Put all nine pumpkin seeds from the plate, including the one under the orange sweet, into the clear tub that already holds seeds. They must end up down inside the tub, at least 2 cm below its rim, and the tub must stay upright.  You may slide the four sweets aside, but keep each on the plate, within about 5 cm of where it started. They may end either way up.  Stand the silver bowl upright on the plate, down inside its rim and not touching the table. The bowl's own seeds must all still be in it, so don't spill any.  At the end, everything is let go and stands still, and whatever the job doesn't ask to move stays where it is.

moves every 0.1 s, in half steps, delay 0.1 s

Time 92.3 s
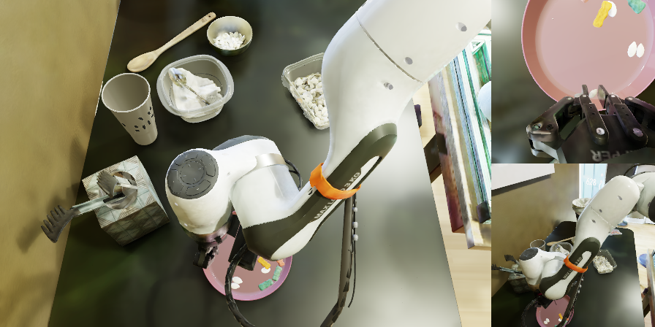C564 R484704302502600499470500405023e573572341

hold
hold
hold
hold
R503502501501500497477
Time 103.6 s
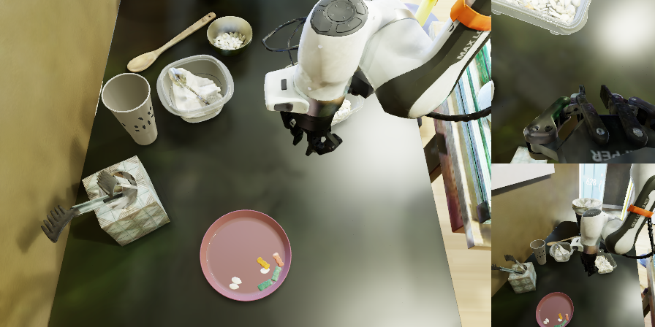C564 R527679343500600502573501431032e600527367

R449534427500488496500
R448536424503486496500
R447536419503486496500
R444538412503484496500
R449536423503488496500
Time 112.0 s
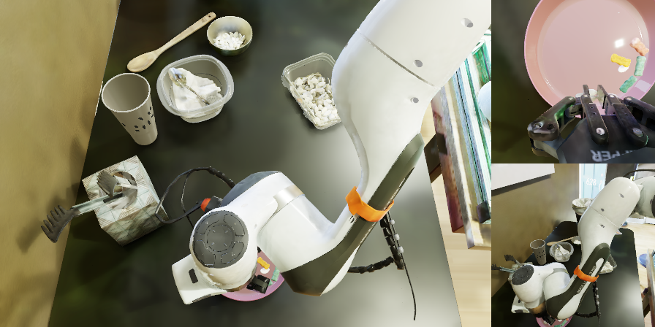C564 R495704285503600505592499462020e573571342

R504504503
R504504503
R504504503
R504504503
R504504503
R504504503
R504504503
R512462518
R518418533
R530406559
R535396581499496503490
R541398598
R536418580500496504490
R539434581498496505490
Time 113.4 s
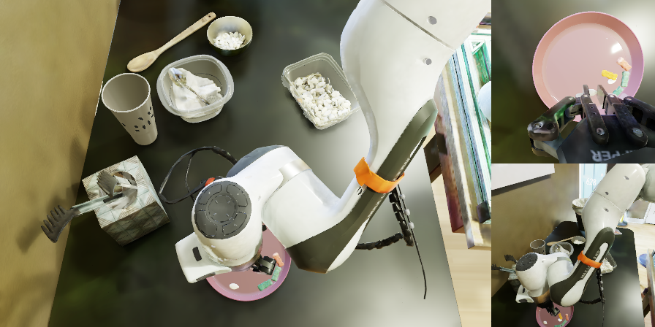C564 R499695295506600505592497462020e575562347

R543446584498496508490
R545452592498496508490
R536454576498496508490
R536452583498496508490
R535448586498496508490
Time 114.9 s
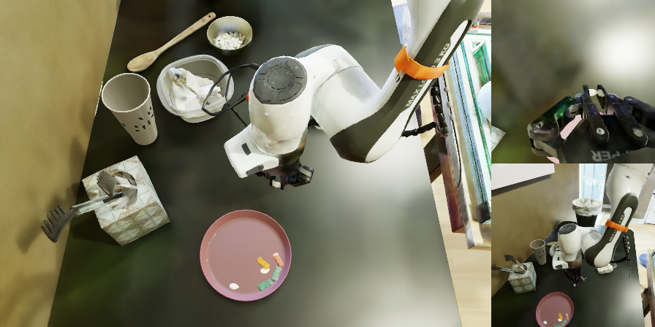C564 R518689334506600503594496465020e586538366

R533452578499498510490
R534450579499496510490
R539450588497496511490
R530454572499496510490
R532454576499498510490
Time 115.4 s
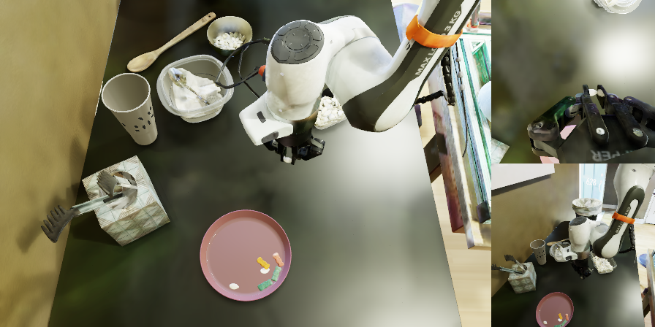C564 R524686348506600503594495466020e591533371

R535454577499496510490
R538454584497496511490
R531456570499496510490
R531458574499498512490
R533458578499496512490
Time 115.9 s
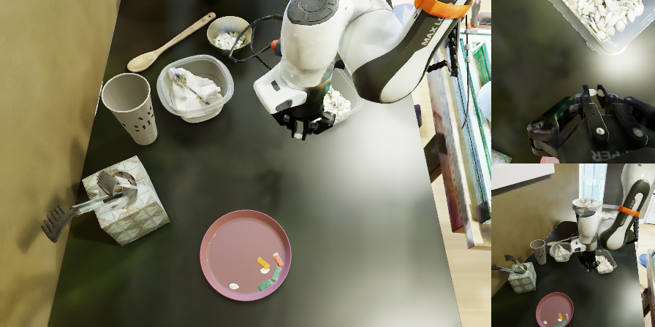C564 R530685360506600502594495466020e596529376

R538460587499496512490
R529462571499496512490
R532462576499498512490
R533464578501498511490
R536464587501496511490
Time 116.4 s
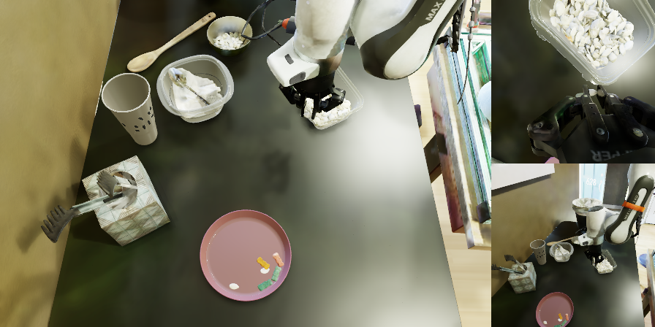C564 R536684373506600500594495467020e601527381

R527464572501496511490
R528478573502496512490
R529492575502496512490
R530504577502496512490
R523502563503498510490
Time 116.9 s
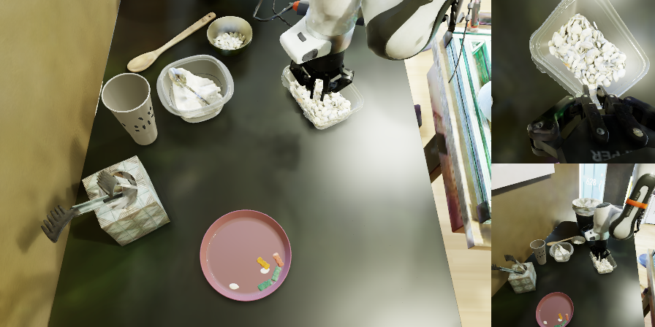C564 R542685385505600499595495468020e603526385

R511514546503496510490
R502522529503496510490
R496526518503494510490
R494526514503496510490
R491522514503496510490
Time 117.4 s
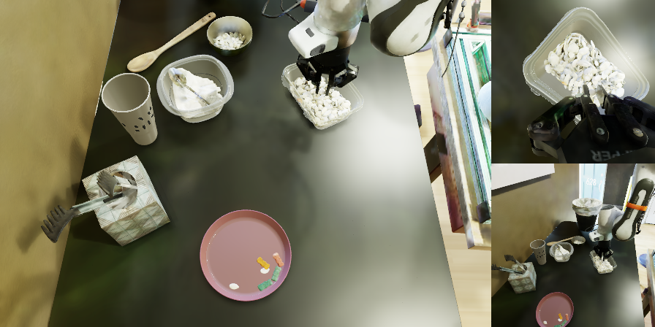C564 R546691390504600498595495469020e600528388

R487514514503496510490
R484508513503496510490
R481506515505496509490
R481504515505496509490
R481504515505498509490
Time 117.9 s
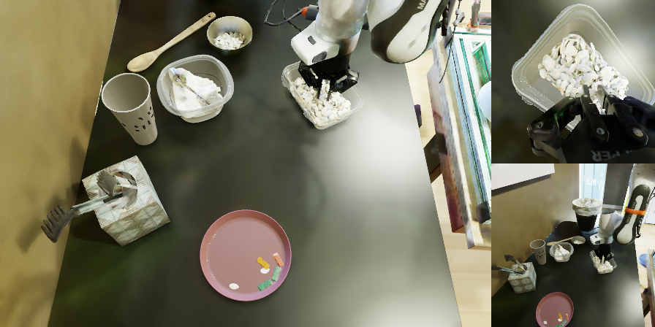C564 R546695391504600498595495469020e597531389

R480500513505498509490
R480494513505498509490
R479488511503498510490
R479484511503498510490
R481484510503498510490
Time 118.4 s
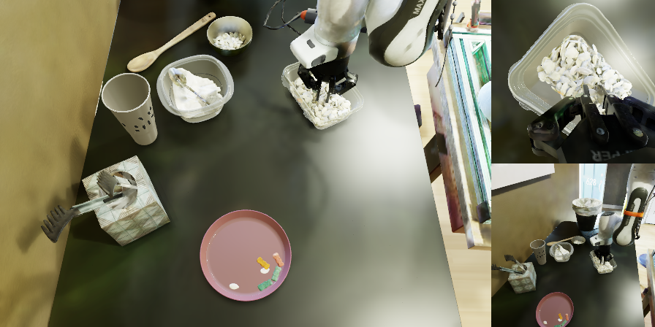C564 R546697391504600498595496470020e595533390

R481482510503498510490
R485484510504500507490
R493486508
R497488506
R500490500
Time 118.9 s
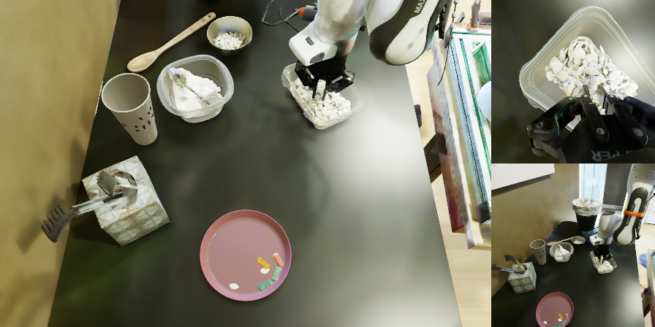C564 R544696393501600499595499470020e595532390

R501492497
R504494495
R507498496
R511500499
R509500500
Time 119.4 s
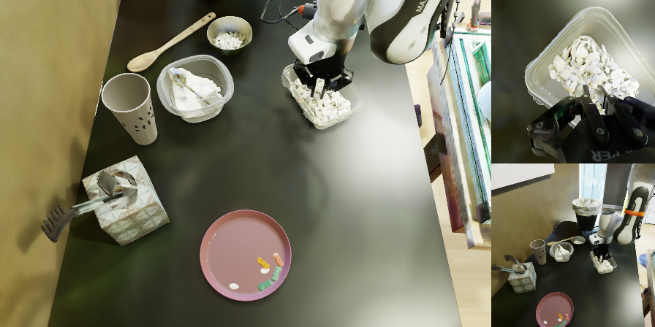C564 R543695392500600500595500470020e596532389

R507500501
hold
hold
hold
hold
R498500501500500500514
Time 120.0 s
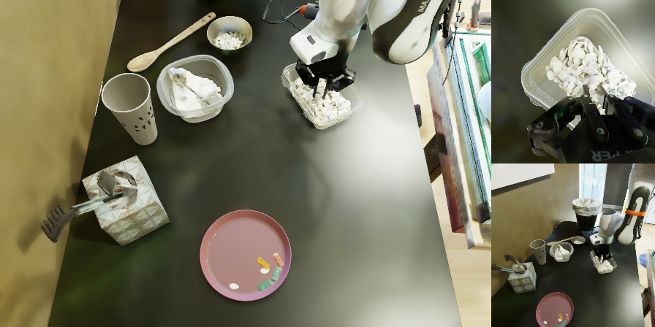C564 R544695392500600500595500470020e596531389

R498500501500500500509
R496454493500498500509
R493410488
R485400463
R477404444
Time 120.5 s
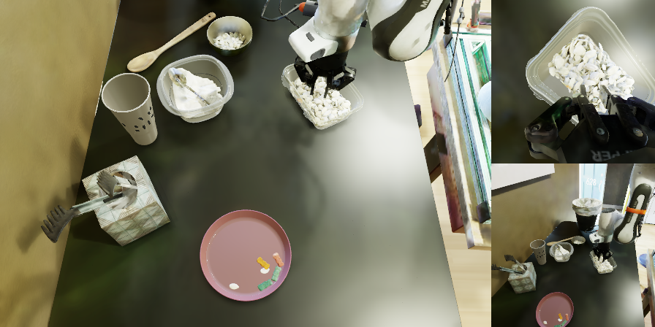C564 R541687390500600500595500470028e601528386

R476424431
R473458417499498498500
R469482410
R464498404
R466504428
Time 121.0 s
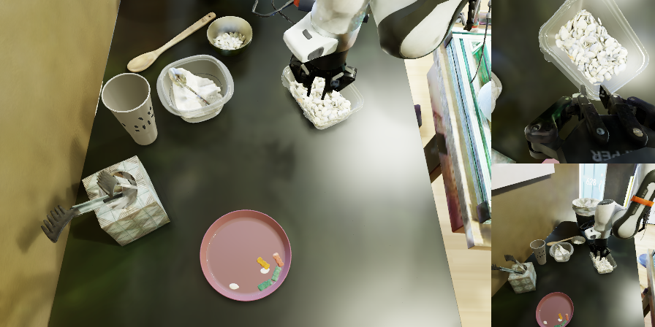C564 R538679377500600501596501472028e608523381

R459508429498500496500
R454514427
R447518415
R455520429
R454524423498498496500
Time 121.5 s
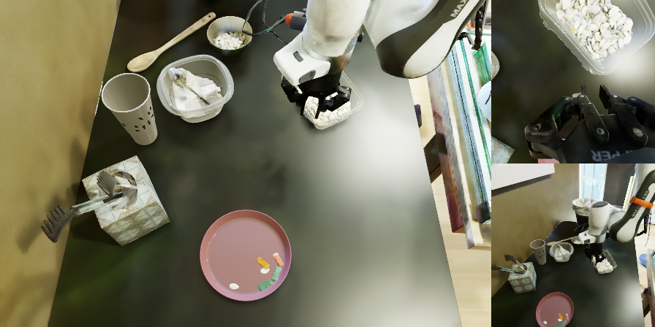C564 R533678364500600502596500472028e605524376

R451526422
R446528413
R455526429
R453528425
R451528422
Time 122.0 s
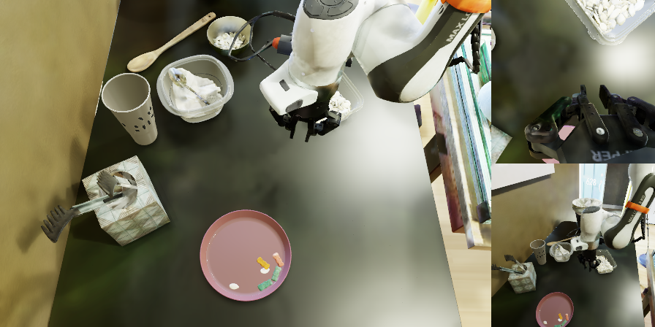C564 R526679350500600502596500473028e599527372

R446530413499498498500
R455528429
R455530424
R454532423
R446532413
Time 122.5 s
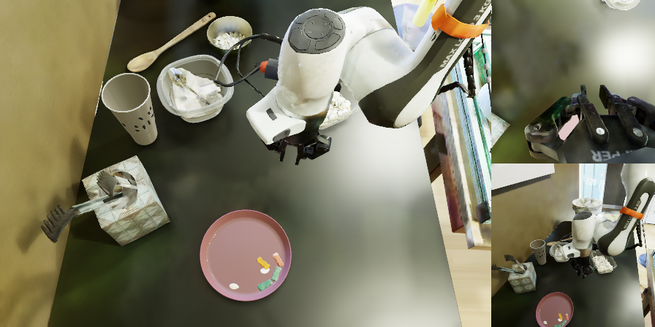C564 R521680339500600501597501474028e595531369

R455530429
R453532425500498496500
R452534424
R446534413
R455532429
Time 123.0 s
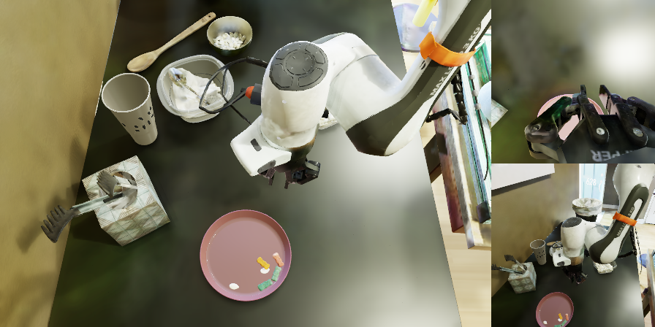C564 R514681324500600502597500475028e589536363

R455534424
R454536423
R448538412501500497500
R457536428
R455538424
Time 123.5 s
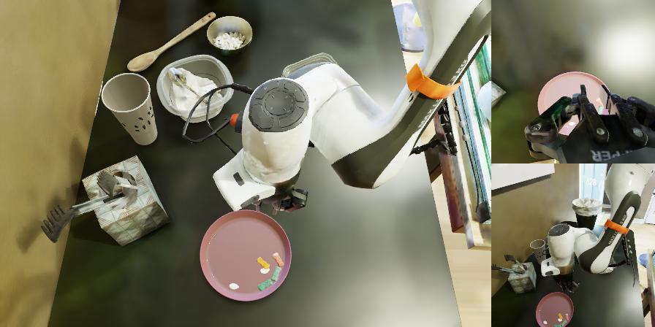C564 R509683312500600502597500476028e585541358

R452538424501500497500
R447540415
R456538431
R455544429501500497500
R453550425
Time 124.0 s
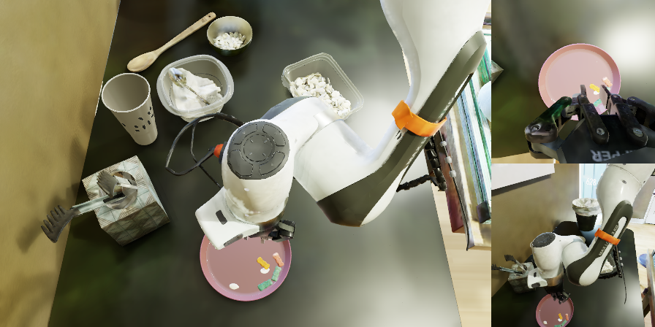C564 R503684298501600502597500477028e580550352

R449552423503498496500
R455550433
R461556439
R464558451
R467556459
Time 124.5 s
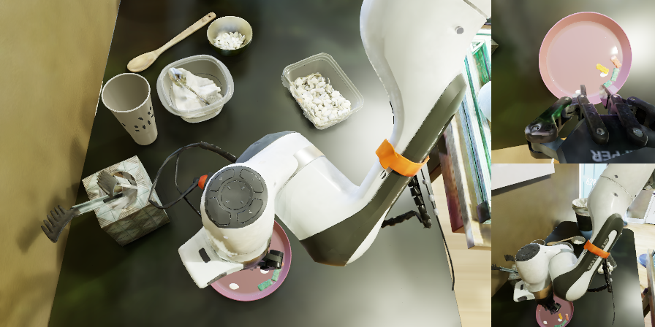C564 R498688287501600502598499478028e577558346

R469554464
R474550469
R477546474
R481544478
R482542480
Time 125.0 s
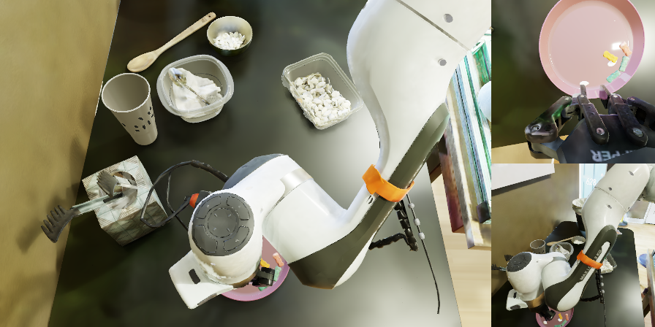C564 R495692282501600502598499478028e575564343

R483540482
R483540482
R486538487
R489536492
R492534498
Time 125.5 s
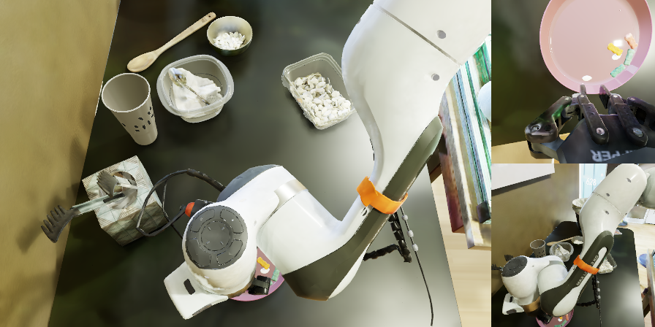C564 R493693280501600502598499478028e574568341

R495532498
R495528498
R496520497
R496510497
hold
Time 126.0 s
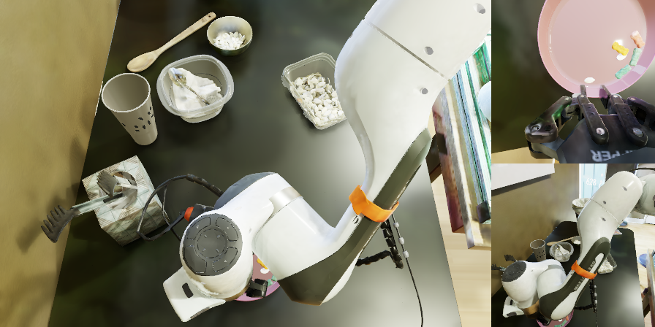C564 R493698279502600503597498478028e573571341

R500494500
R501492502
R504494503
R505496504
R505496504
R505496504
R505496504
R505496504
R505496504
R508508511
R512516518
R514522522
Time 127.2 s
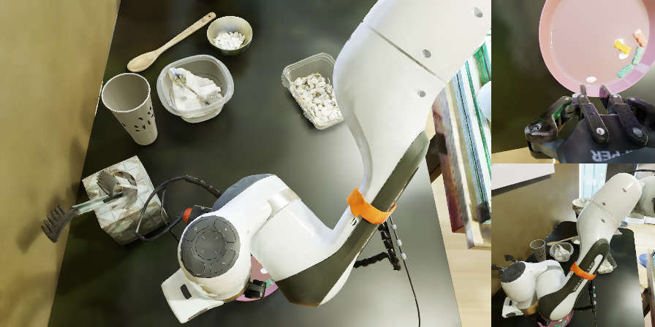C564 R493698280503600503597498477029e573572340

R511520517
R505520509
R501518502
R499520498
R495522496
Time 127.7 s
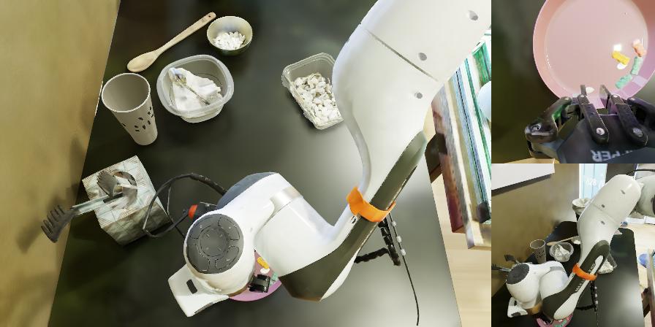C564 R495701283504600505597497477029e573572341

R495526496
R494528494495502503500
R493526492495502503500
R493522490495500503500
R492518489495500503500
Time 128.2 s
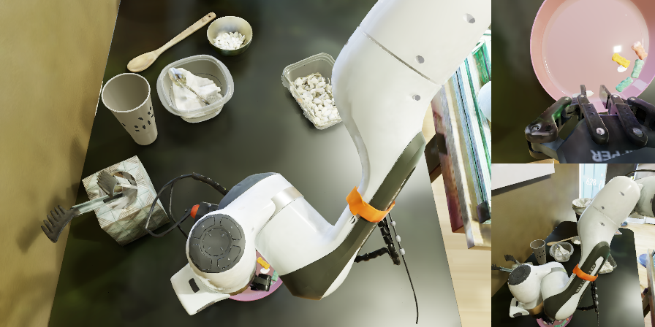C564 R495703284504600505597497477029e573573341

R490516490496500505500
R490516490496500505500
R490516490496500505500
R493516490
R494512494
